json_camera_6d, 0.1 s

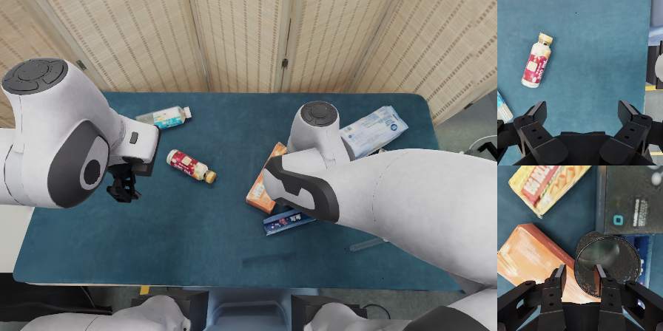R 140 29 810, 2 39 92, 25 89 -39, 34. L -244 24 607, 0 39 92, -8 92 -39, 85. Camera 867, -2 -39 -92
{"right": {"position": [0.140, 0.029, 0.810], "rotation": [0.967, -0.241, 0.081, 0.253, 0.887, -0.387], "gripper": 0.034}, "left": {"position": [-0.244, 0.024, 0.607], "rotation": [0.997, 0.078, -0.030, -0.083, 0.917, -0.391], "gripper": 0.085}}

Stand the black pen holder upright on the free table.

{"right": {"position": [0.140, 0.032, 0.828], "rotation": [0.965, -0.246, 0.086, 0.260, 0.885, -0.387], "gripper": 0.034}, "left": {"position": [-0.244, 0.024, 0.607], "rotation": [0.997, 0.078, -0.030, -0.083, 0.917, -0.391], "gripper": 0.085}}
